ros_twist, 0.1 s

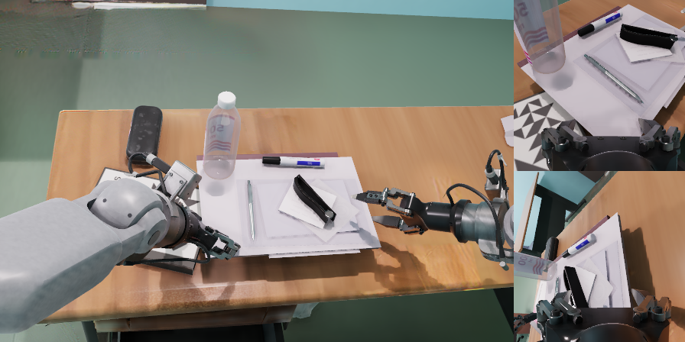R 457 -323 86, 72 46 -52, -21 -57 -79, 88. L 521 -59 59, 20 -60 -77, -91 -41 8, 88. Camera 60 206 872, 53 -37 -76, -44 -89 12

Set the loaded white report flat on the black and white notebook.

right_twist: {linear: {x: 0.044, y: 0.136, z: -0.002}, angular: {x: 0.00, y: 0.00, z: 0.00}}
right_gripper: {position: 0.088}
left_twist: {linear: {x: 0.045, y: 0.134, z: 0.000}, angular: {x: -0.01, y: -0.05, z: 0.01}}
left_gripper: {position: 0.088}
